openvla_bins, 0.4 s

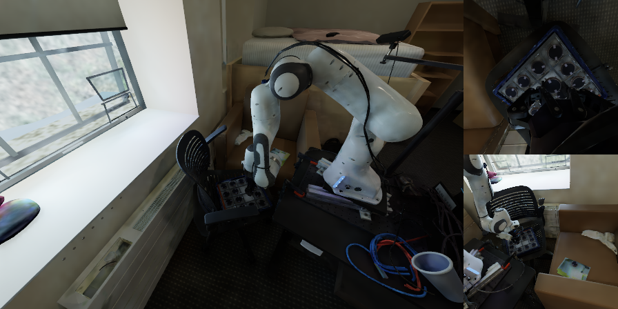R 117 226 1000, 4 76 65, -45 59 -66, 45. Camera 618, 0 -76 -65

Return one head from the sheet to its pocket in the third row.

129 138 137 128 128 128 77
